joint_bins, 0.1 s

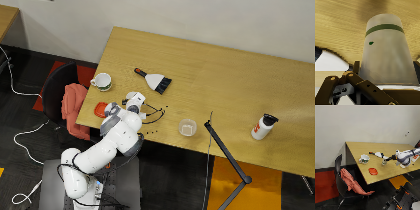R joints -78 46 42 -131 -10 195 -44, 563 -290 121, 62 3 -78, -2 100 3, 82. Camera -403 -391 1928, 45 -3 -89, -7 -100 0

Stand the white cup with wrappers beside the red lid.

128 129 129 126 126 129 126 241
